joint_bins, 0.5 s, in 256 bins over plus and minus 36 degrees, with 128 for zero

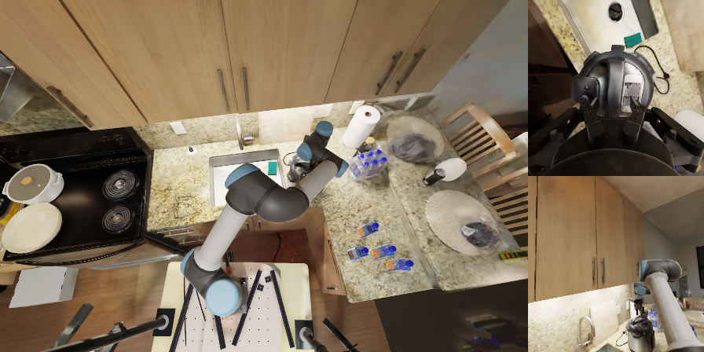R joints -222 -43 68 -115 -90 -114, 659 -415 305, 0 -1 -100, 95 -32 1, 62. Camera 36 -145 1347, 45 0 -89, 0 -100 0

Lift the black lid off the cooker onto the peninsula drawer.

128 129 129 126 128 128 186
